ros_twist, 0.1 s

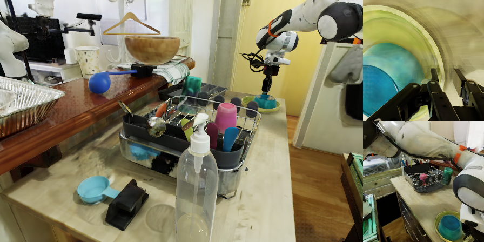R 436 -540 23, 4 27 -96, -12 -95 -28, 24. Camera 399 615 390, 36 -82 -44, -91 -42 3

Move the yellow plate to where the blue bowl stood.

twist: {linear: {x: 0.001, y: -0.015, z: 0.075}, angular: {x: 0.00, y: 0.00, z: 0.00}}
gripper: {position: 0.024}
